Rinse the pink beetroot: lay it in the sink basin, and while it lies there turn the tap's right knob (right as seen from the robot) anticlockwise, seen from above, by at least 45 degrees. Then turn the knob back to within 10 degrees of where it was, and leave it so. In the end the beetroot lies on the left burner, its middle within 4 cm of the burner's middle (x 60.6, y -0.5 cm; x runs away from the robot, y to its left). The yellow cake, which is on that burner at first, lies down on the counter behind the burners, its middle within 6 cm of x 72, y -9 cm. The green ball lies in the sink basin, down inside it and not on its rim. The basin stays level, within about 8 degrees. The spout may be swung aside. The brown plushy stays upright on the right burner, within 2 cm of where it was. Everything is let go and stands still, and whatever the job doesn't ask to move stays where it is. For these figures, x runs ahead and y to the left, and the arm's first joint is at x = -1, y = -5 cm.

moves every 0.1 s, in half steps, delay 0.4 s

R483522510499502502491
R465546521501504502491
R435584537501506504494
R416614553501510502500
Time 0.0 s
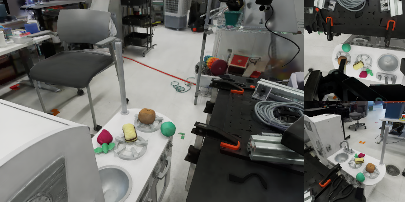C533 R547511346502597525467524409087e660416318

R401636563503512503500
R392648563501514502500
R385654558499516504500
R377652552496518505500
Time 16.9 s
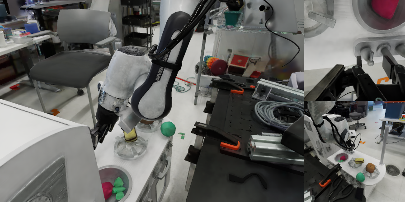C533 R452625376461592496465481408039e549484373

R492504477
R491504481
R493504488
R495504496
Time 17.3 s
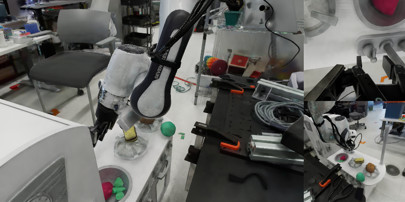C533 R453625376461592496464481409039e549484372

R497502503
R498502508
R496502505
R497502503
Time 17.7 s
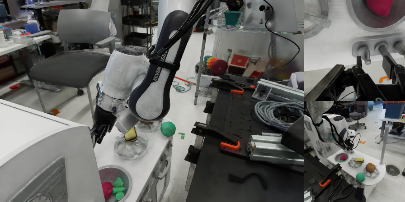C533 R452625373461592495464480409039e548484371

R496502501
hold
hold
hold
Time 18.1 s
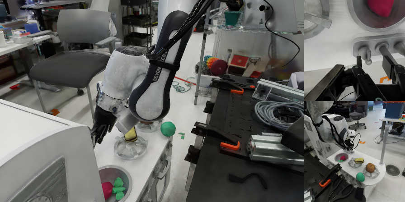C533 R452625374461592496464481409039e548484371

R501504498
R501504498
R491530495
R479554492
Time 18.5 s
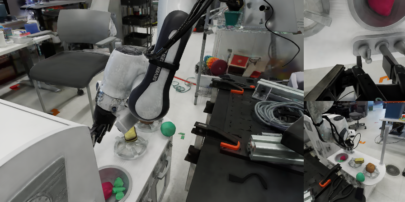C533 R452625374461592496465481408039e548485371

R471568492
R467572491
R467560492
R470548496
R476528497
R480514498
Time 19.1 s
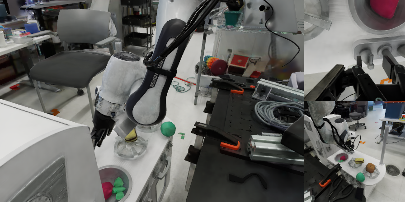C533 R450633373462593495465481408039e548492370

R484504497499500502472
R488500497500500500472
R491500495498500499476
R493500494498500499486
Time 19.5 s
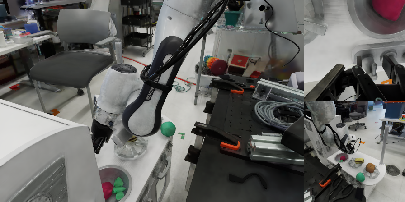C533 R448638373462592496465481408039e548499369

R495500494498500499495
hold
hold
hold
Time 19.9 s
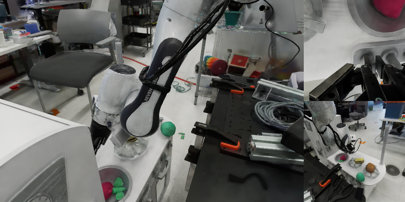C533 R447638373462592495465481408011e549500369

hold
hold
hold
hold
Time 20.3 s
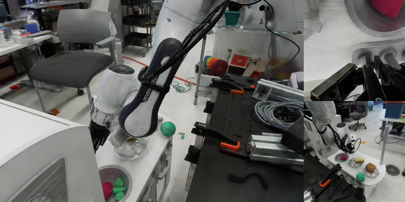C533 R446638373462592495465481408010e549500369

R501500502504490501500
R503500505508480502500
R504500507512472501500
R504500507514466502500
R504500509518460503500
R503500511520456504500
R502502513522450502500
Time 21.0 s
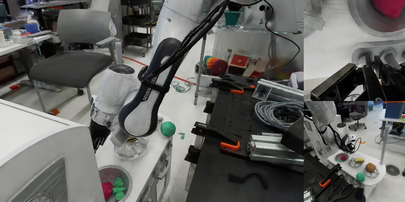C533 R446638373462592495471482406010e549501369

R501502513524446503500
R498502514524444503500
R498500514526442505500
R496502513526442505500
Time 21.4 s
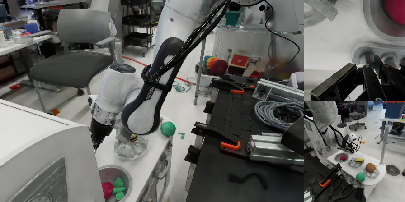C533 R447638375462592495491491401010e550501371

R496502513526442505500
R495502511524446505500
R493502508522448504500
R492502506520452504500
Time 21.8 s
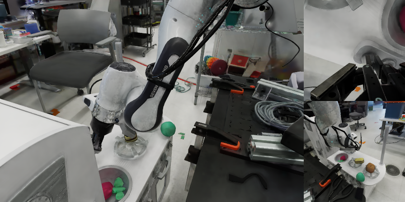C533 R447638377462592495520503402010e552502374

R493502504520456504500e502510499
R493502504518460503500e499508496
R491502502518462503500
R494502498512474501500
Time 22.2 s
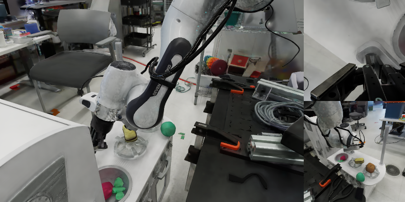C533 R446638379462592494544513411010e553504377

R493502494508486502500
R496502493504492501500
R496502493
R496500493
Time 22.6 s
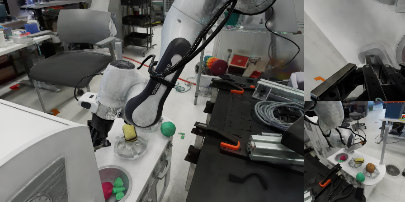C533 R446638380462592495559520422010e554505377

R496500493
R496500493
R498500493
R497500495
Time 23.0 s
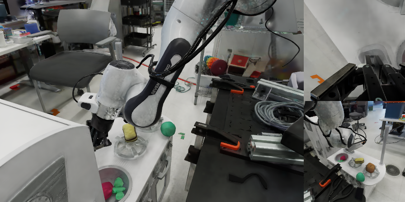C533 R446638380462592495562521424010e554505377

hold
hold
hold
hold
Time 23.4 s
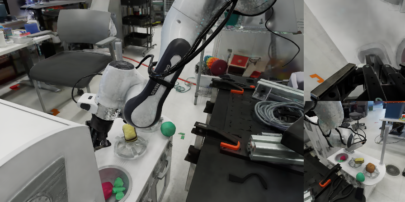C533 R445638379462592495562521424010e554506377

hold
hold
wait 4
R502500501496512501500
R503500497492522500500
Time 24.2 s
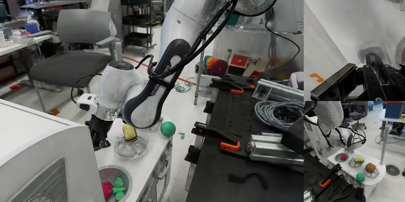C533 R445638379462592495562521425010e554506377

R504500493487530501500
R503498490485536500500
R504494487482542499500
R504494485480546498500
R505492483477550500500
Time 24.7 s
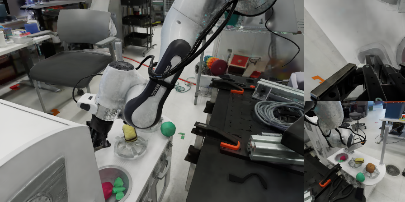C533 R446639380462592495555518419010e554506376

R507490481475554499500
R510488480474558497500
R512486481472560496500
R514484481473562494500
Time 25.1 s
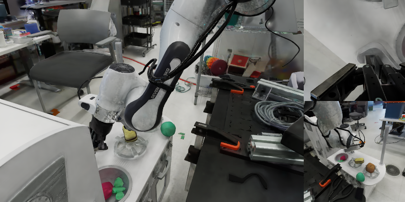C533 R446639378462592496538512408010e553506374

R514484481473562494500e478456475
R513486483474558495500
R513486483476554495500
R515486485478550496500
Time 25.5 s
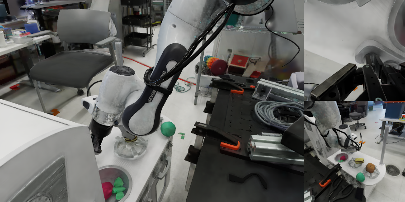C533 R445640376461592495510499401010e551505371

R515488490478546496500
R517488492480542496500
R517488492483540495500
R517490492487528496500
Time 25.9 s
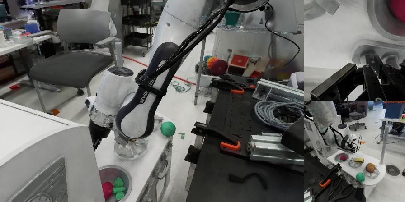C533 R444639374461592495483488402010e549504368

R516490494493518496500
R518490497495510496500
R519490499497506497500
R518490501497506497500
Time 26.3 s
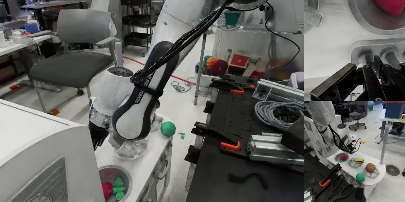C533 R444639373461592495465480409010e548503366

R518490501497506497500
R519492499
R521498493
R519504491
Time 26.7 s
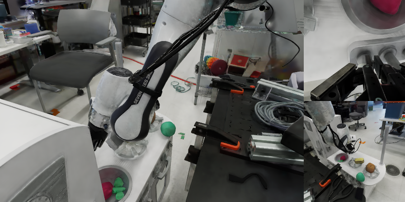C533 R444639373460592495463479410010e548502366

R515506492
R508506494
R501504498
R496502499
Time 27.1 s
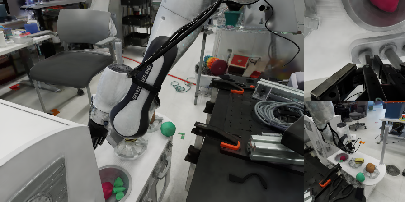C533 R445637373461592495460479411010e547500366

R494500500
R494500500
R493500502
R493502502
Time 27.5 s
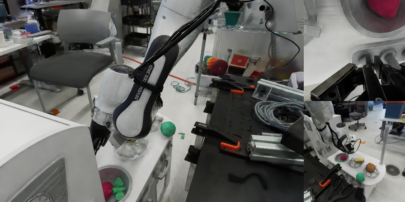C533 R447638372462592495461479411010e547499366

R495502503
R495502503
R495502503
R496504501
R498504501
R500506500
R500506500
R501506498
R500506500
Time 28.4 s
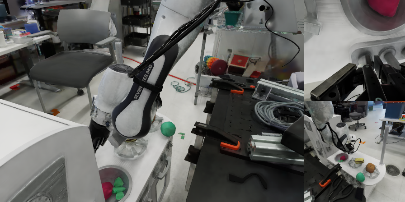C533 R446637373462592495461479410010e547499366

R500504500
hold
hold
hold
hold
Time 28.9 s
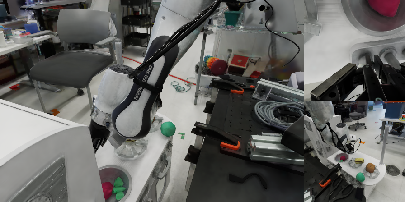C533 R446638373462592495461479410010e547499366

hold
R501500498500500500525
R501500498500500500525
R501500498500500500521
R501500498500500500512
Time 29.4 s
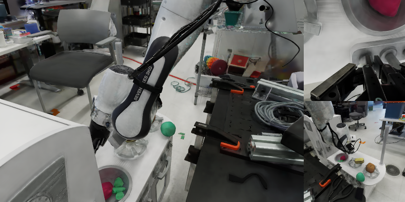C533 R446638373461592495461479410010e547500366

hold
hold
hold
hold
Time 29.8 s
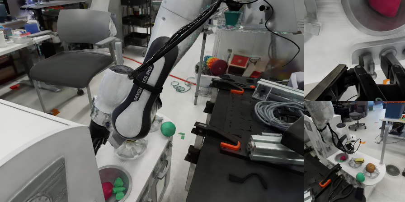C533 R446638373461592495461479410035e547500366

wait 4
R512476501
R522450502
R550436527499512496540
R580424554498526491540
R601430575498544487540
R612438582497556482539
R607448575495564480530
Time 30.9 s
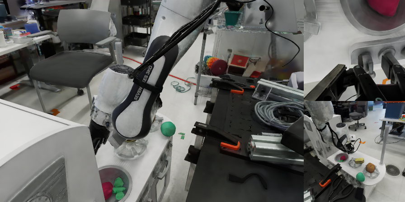C533 R447636373461592495461479411038e547496366

R601454562495568480520
R596460557495568480511
R597466555495568480500
R599468560495562480500
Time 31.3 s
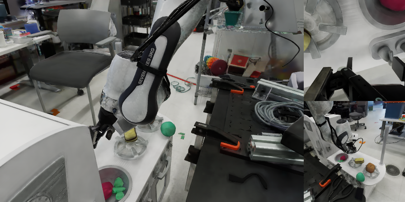C533 R458630385467594503439481423076e546485366

R600470564495558480500
R588472557494544484500
R577474545496534486500
R556478522496522491500
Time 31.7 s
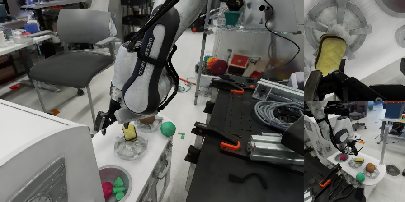C533 R468627395476597510416485447087e545478363

R542482506496514493500
R530486496495508494500
R527486493495506494500
R524486495497504495500
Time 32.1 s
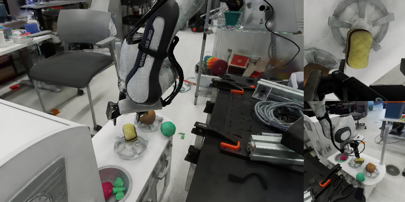C533 R477625404483598514408489463087e546474362

R523486494497504495500
R520486495
R513490498
R509494498
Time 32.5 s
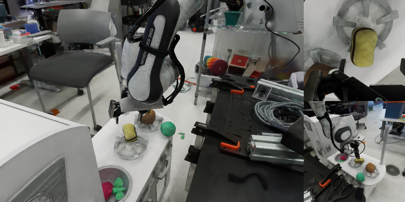C533 R478625404484598513407490465087e546473362

R504498501
hold
R499504502
R498504501
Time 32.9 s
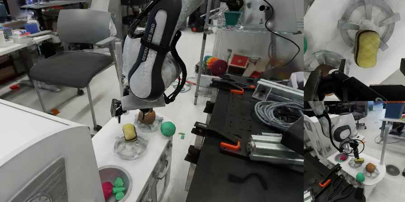C533 R480623403486598512406491467087e546470362

R496504501
R496504501
R496504501
R496504501
R496504501
R496504501
R492528506499502502500
R488554511499506502500
R483578514
R480596517
R480590519
R480580519
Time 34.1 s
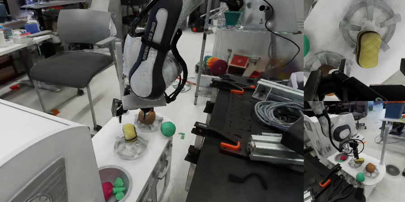C533 R481624403487598512406491468087e546472362

R478560519
R479544517
R481528515
R486516513
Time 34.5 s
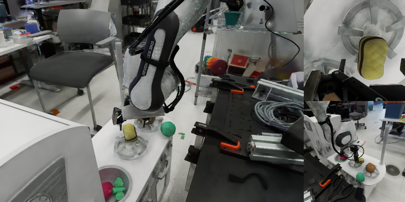C533 R481635404487598513405492469087e545481363

R488510511499502502460
R491508508500502500460
R494508507498502499460
R496508507498502499460
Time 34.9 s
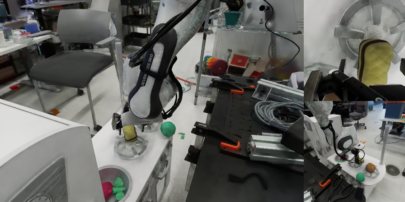C533 R479640405486598513405491469087e545487363

R496508505499502502460
R496506505499500502460
R499506502499500502460
R500504500500500500460
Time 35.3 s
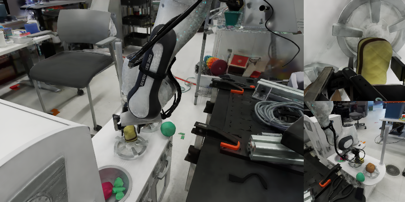C533 R478640405487598513405491469053e545488363

R499502498500500500460
R501500498500500500460
hold
hold
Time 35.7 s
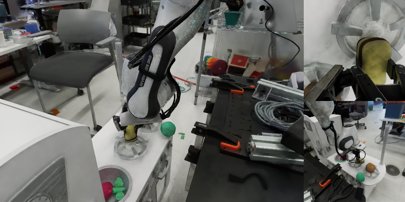C533 R478641406486598513405491469042e545489364

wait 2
R500482500
R499462504
R498440508
R499418510
R504426507
R514442502
R520460497
R522474496
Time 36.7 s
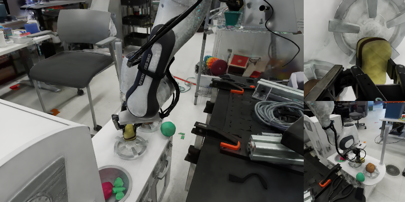C533 R476638407485598514405490470042e545487364

R522480496
R520480497
R515480498
R511482497
